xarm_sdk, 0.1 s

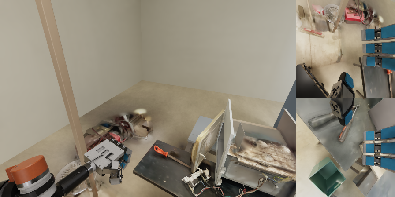R 386 -698 65, 1 3 -100, -98 19 0, 44, tips -99 -61 139, -105 -119 139, -78 -135 136, -51 -150 132. L 534 130 113, 5 9 -99, 100 -2 5, 41, tips -100 64 136, -102 120 137, -74 133 135, -44 142 127. Base. Camera 117 0 675, 90 1 -43, 1 -100 1
right.set_servo_cartesian([386.3, -698.1, 64.9, -180.0, 1.7, -100.7])
right.set_gripper_position(263)
right.move_thumb(-98.9, -61.2, 138.7)
right.move_index(-104.6, -119.2, 139.0)
right.move_middle(-78.2, -135.4, 135.9)
right.move_ring(-50.8, -149.8, 131.9)
left.set_servo_cartesian([534.0, 129.6, 113.3, 177.2, -5.2, 88.9])
left.set_gripper_position(240)
left.move_thumb(-100.4, 64.4, 136.3)
left.move_index(-101.8, 119.7, 137.2)
left.move_middle(-73.9, 133.2, 134.8)
left.move_ring(-43.6, 141.8, 127.0)
base.move(0.0, 0.0, 0.0)

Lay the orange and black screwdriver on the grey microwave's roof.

right.set_servo_cartesian([384.7, -697.5, 62.7, -180.0, 1.7, -100.7])
right.set_gripper_position(272)
right.move_index(-104.2, -118.5, 138.8)
right.move_middle(-77.7, -134.6, 135.5)
right.move_ring(-50.7, -149.6, 131.8)
left.set_servo_cartesian([534.1, 129.6, 113.4, 177.2, -5.2, 88.9])
left.move_thumb(-99.9, 64.7, 136.2)
left.move_index(-101.8, 119.6, 137.2)
left.move_middle(-73.5, 132.5, 134.5)
left.move_ring(-43.3, 141.3, 126.7)
base.move(0.0, -0.1, 0.0)
